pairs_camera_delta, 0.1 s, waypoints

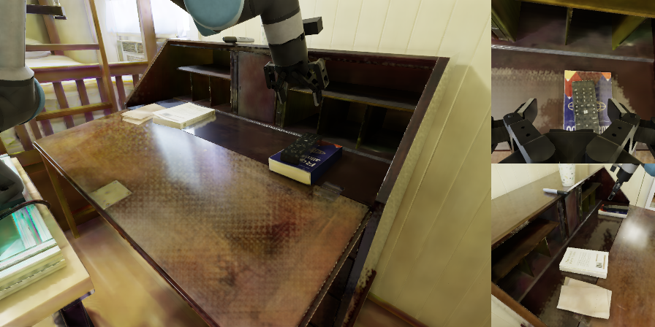R 131 -153 606, 32 69 65, 78 20 -60, 85. Camera 294, 2 -88 -47

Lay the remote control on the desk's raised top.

position x=+0 y=+61 z=-48 rotation rx=+2.6 ry=-9.2 rz=+2.9 grip=+1
